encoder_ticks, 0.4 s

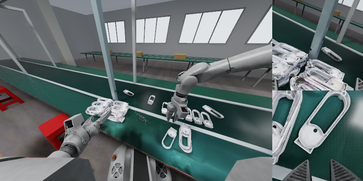R joints 58 -56 -149 -119 -14 29 53, 243 -236 105, 0 0 -100, 7 100 0, 32. L joints 141 -17 -10 -168 -17 31 -12, 215 256 207, 94 -2 -35, 10 -95 30, 119. Base. Camera -117 26 611, 84 0 -55, 0 -100 0
2707,1414,358,692,1894,2382,2652,32,3654,1853,1937,137,1858,2398,1908,119,0,0,2048

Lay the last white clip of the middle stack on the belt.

2693,1405,376,645,1761,2482,2608,33,3654,1853,1937,137,1858,2398,1908,118,0,0,2048
